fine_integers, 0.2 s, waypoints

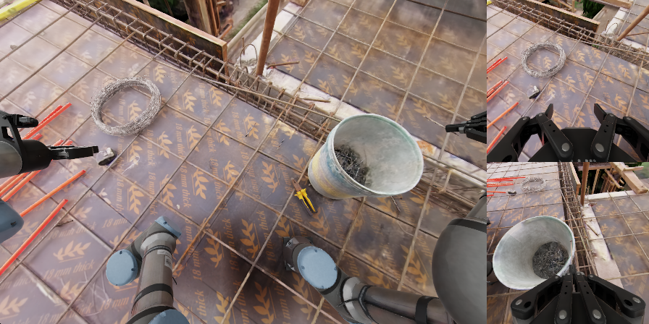R 426 -746 412, 34 45 -83, 77 -64 -4, 3. L 376 397 426, 48 -1 -88, -3 -100 0, 87. Camera 178 -109 886, 30 2 -95, -1 -100 -3
42599,-74637,41157,-25062,-11598,-7459,288,37588,39716,42555,30384,-531,7789,8693

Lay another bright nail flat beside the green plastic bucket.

45406,-68593,46110,-24420,-12703,-7034,44,37589,39717,42558,30384,-531,7790,8760
